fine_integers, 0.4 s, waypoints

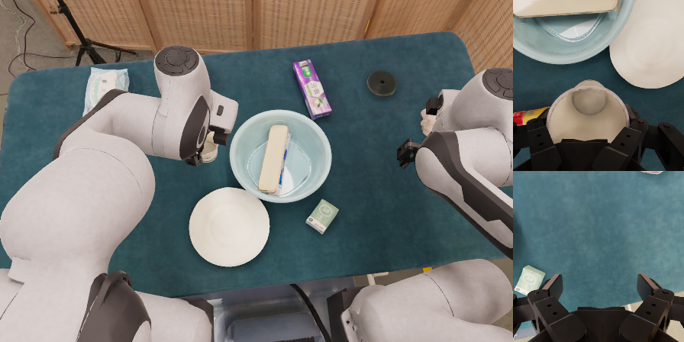R 297 -345 209, 0 0 -100, -21 -98 0, 85. L 391 148 193, 2 0 -100, -96 28 -2, 70. Camera -28 49 1065, 37 -2 -93, -7 -100 0
29738,-34497,20867,-31220,3371,66,8461,39130,14801,19293,-18725,25027,-176,7010

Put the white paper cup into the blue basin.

29606,-34465,21007,-31197,3485,-19,8453,39703,-490,19173,-19601,24546,10,7000
